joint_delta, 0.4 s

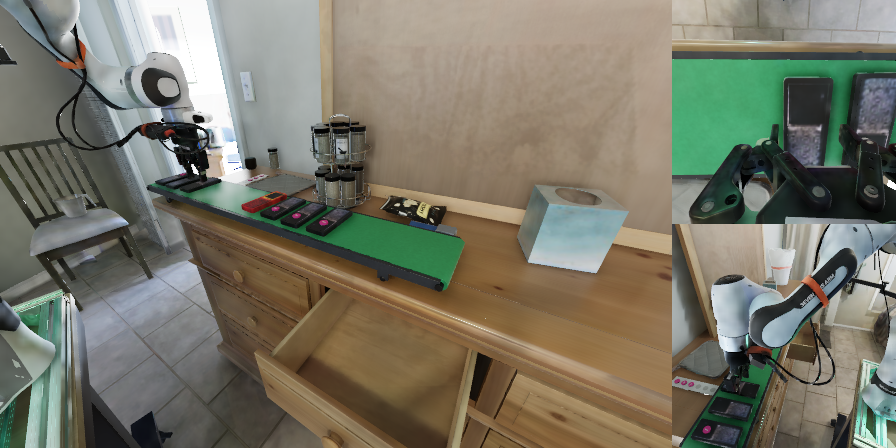R joints 14 13 20 -119 -6 131 25, 480 328 75, -1 1 -100, -24 97 1, 67. Camera 250 -611 335, 59 66 -47, 73 -68 -4

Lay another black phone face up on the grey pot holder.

R502508499515489491509499
